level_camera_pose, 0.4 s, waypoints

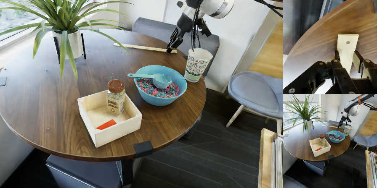R 180 403 790, -34 94 3, -7 0 -100, 29. Camera 419, 7 67 74, 99 -11 0
R545601447466594503493500400029

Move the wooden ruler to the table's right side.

R545601448466594503491500400000
